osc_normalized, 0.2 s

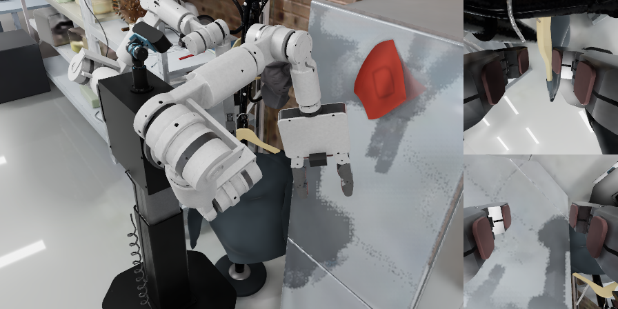R 267 -521 1087, 31 -3 -95, -64 73 -23, 101. L 370 53 961, 21 16 -96, -55 -80 -25, 48. Camera -442 -1069 1793, 48 67 -56, 81 -59 0

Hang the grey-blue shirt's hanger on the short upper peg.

[0.000, 0.000, 0.000, 0.000, 0.000, 0.000, -1.00, 0.035, -0.009, -0.110, -0.013, -0.013, 0.004, 0.06]
